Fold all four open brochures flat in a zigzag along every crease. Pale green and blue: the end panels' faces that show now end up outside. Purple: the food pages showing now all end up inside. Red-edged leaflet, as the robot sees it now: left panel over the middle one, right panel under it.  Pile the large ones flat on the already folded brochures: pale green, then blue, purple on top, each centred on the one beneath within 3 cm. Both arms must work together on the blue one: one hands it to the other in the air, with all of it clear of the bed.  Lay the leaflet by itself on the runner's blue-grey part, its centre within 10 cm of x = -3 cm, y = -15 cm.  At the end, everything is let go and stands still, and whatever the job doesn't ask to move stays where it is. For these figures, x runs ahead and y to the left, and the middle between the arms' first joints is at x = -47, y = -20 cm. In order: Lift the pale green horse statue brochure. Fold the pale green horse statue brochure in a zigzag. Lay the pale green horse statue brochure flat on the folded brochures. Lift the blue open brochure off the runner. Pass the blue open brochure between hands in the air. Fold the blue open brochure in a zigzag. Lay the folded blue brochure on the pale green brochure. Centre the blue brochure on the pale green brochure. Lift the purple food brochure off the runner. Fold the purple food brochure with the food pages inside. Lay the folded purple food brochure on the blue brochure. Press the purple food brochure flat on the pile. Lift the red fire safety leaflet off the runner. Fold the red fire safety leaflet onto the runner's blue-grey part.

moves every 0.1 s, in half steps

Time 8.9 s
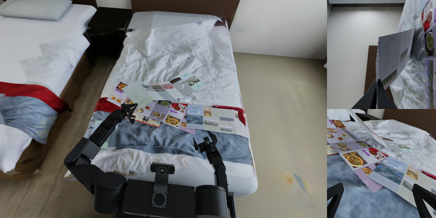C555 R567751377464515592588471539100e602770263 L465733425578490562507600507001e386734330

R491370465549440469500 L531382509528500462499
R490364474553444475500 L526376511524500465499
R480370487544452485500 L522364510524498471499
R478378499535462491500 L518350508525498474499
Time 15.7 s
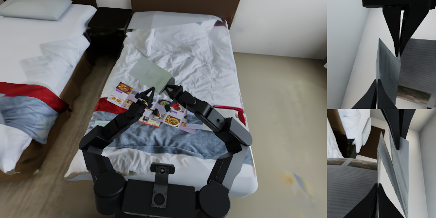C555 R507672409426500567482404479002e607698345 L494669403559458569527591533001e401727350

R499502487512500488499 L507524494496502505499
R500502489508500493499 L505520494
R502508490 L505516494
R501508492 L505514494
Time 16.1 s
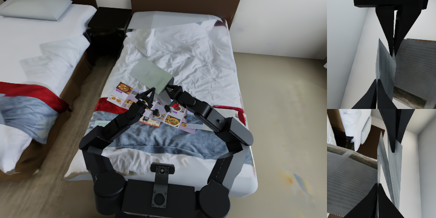C555 R506671408426499567478406475002e608696345 L495670403559459569526591532001e401727349

R503506493 L505514494
R501506492 L505514494
R501506492 L505514494
R502504495 L503508493
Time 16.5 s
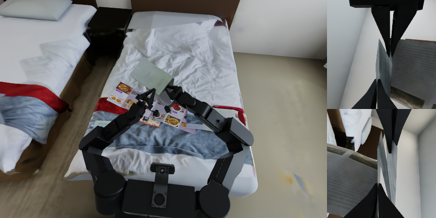C555 R506672407426500567478406475002e608696344 L495672402560460569526592531001e401727349

R503504497 L502502495
R503502499
hold
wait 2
L500502500500500500519
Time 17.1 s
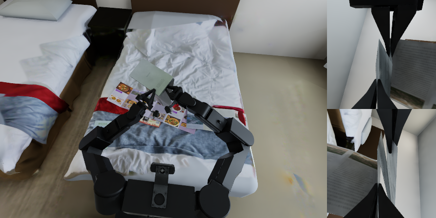C555 R507672407425500567477406475002e608696344 L495672402561460569525592531003e401727349

L500502500500500500519
L497500503500500500514
L493498510
L490500513
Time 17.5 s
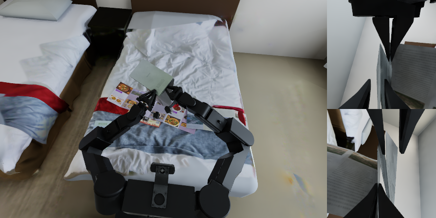C555 R507672407425500567477406475002e608696344 L497672400562460567526592531019e400727349

L491498509
L494500508
L484506497
L477512483
L461526461498500499500
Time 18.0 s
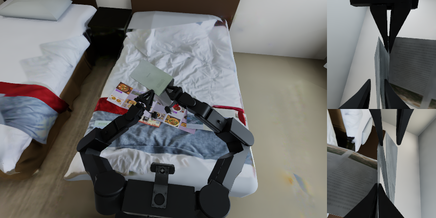C555 R507672407426500567477406475002e608696344 L492674400560461569525592530019e397728345

L454532440496506498500
L449544447482522501505
L449548462471536500505
R513500486501490498499 L441544485470534504507
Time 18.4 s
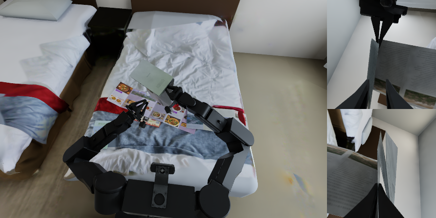C555 R506672406424501565478406474002e610696343 L484684390575471560530595508024e383726331

R526500472501482498499 L444550497464534506505
R555500455506476496499 L441550509462530507507
R563498432508464497499 L440554512460528511505
R575502426508462497499 L447550511459528508509
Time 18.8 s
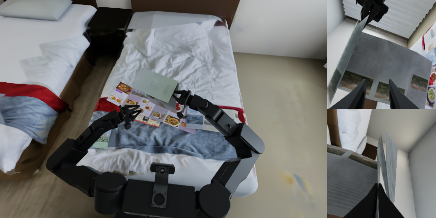C555 R516672395411500545483408466002e620697333 L474695387591491541522593471033e373717320

R575502426508460497499 L453544512458526505507
R572502427508462497499 L468540508456524505512
R572500432509462500499 L475530506453522501509
R564500441506466501499 L487524505453518497515
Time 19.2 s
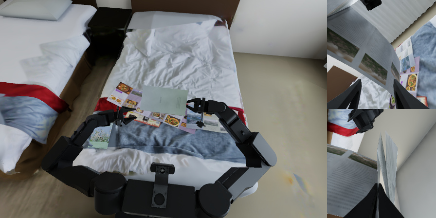C555 R530672378401501514493411455002e630699320 L469705386597504522511576436048e372712319

R555500456504474502499 L497522507451514496511
R544498476501484503499 L511518500450514493517
R534498487500490504499 L523510502450510489512
R520498496499494502499 L531512499450510489517
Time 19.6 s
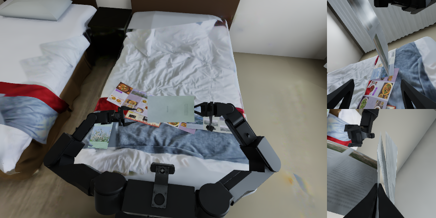C555 R537672370400501500499412452002e633701315 L471709384599504512509544411069e374711323

R508498506 L533512495449512491512
R505496509 L530512496455512493515
R504496506 L528510497461512494509
R504496506 L522506499471508496508
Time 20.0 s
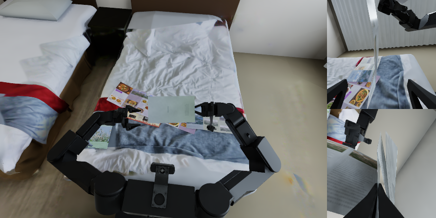C555 R537672371400501500499412452002e633701315 L476712383600500503503511401086e376711328

R504494506 L518504499483506499505
R502496505 L512494499492504499500
L508494501
L505490502
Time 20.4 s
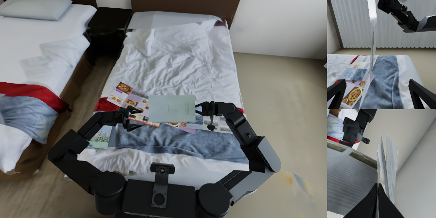C555 R538672371400500500500412453002e633701315 L477713382600501502502505400089e377710329

L505490502
L507490503
L508490501
L504492500
L502496501
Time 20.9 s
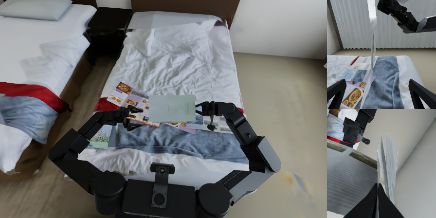C555 R538672371400500500500412453002e633701315 L477712383600500501501506400089e377710330

hold
hold
hold
hold
L513498506503500499486
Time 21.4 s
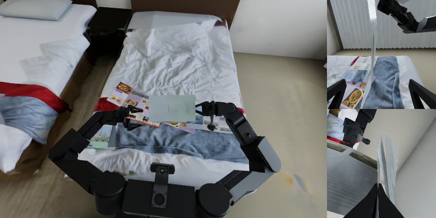C555 R538672371400500500500412453002e633701315 L478711383600500501501506400086e378710331

L527498514507500499486
L542498519512500499472
L546494520510498498480
L549490513508500497471
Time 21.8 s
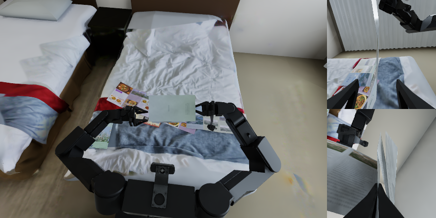C555 R538672371400500500500412453002e633701315 L486712386600499501501511401048e382713336

L550492505505500498482
L541494501503500499482
L532496492502502501492
L517498492504502502470
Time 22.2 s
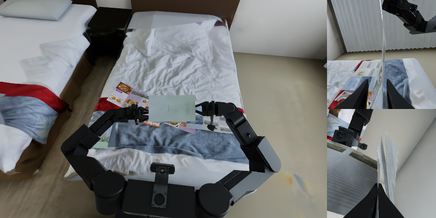C555 R538672371400500500500412453002e633701315 L493711388600498503503511401018e386715340

L508498486502504501474
L502500490502502501489
L501500492
L501500492
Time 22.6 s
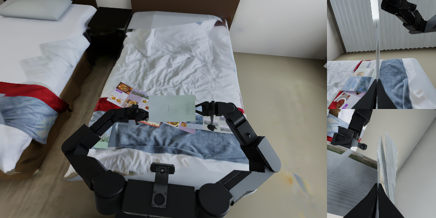C555 R538672371400500500500412453002e633701315 L493711388600498502503511401001e387716341

L501498492
R500502500497500501499 L502500490511502500499
R499502502494500499499 L502500490520500500499
R499508502489500500499 L500504489530500500499
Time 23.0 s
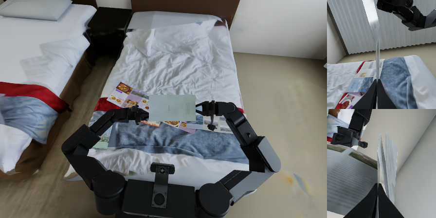C555 R538672372400500500500410456002e633701315 L494711387600499502502524403001e386716340

R497516503485500500499 L501508483539500500499
R497528503485500500499 L501514478540500498499
R497536501485500500499 L502518477542502499499
R498546499483500499499 L502522477540502498499
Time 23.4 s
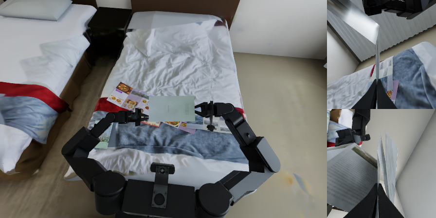C555 R538676373400500501500406465002e633702315 L493713385600500502502555417001e386720338

R501550498483500499499 L502522475540502498499
R500556496481500498499 L504522471540502498499
R501560494481500498499 L503518469541502501499
R499562488484500497499 L503516469541502501499
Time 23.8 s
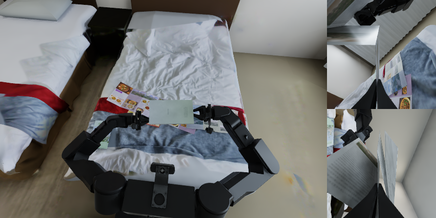C555 R538686374400500501500403477002e633706313 L494716381600499502502580440001e385724334

R497564488484500497499 L500516470542502499499
R494564484483498499499 L500516471541500501499
R496562485483498499499 L500512471539500500499
R495558487483498499499 L501502472541502501499
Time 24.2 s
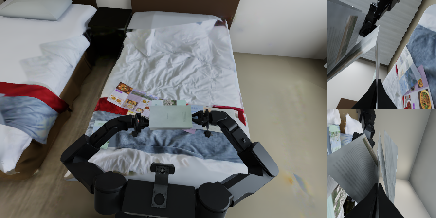C555 R538698374400500502500401488002e633710312 L493717378600499503502596471001e383726331

R495554487483498499499 L500498476539502500499
R496546489486498498499 L501494478533502499499
R498540490486496498499 L502494481527502499499
R499528493490498498499 L501496487520502500499
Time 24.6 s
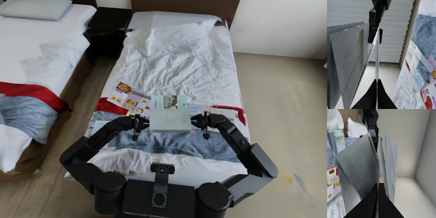C555 R538704374400500502500400496002e633712311 L493715376600499502501600495001e383727330

R498524495492498499499 L500496489513502499499
R499516493494498499499 L500500491506502501499
R499512493 L500504491
R497510492 L501504492
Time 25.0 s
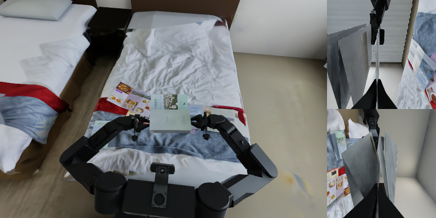C555 R538706374400500502500400498002e633712311 L493714376600499502501600500001e383727330

R497510492 L501504492
R499510493 L501504494
R499508493 L501504494
R498504495 L501504494
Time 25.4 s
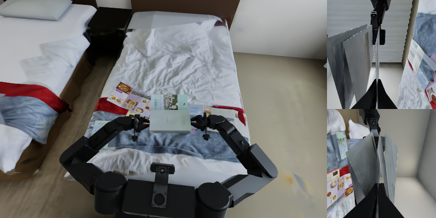C555 R538707374400500502500400500002e633712310 L493714375600499502501600500001e382727330

R498502495 L500504496
R498500495 L502504496
R498498495
R497498497
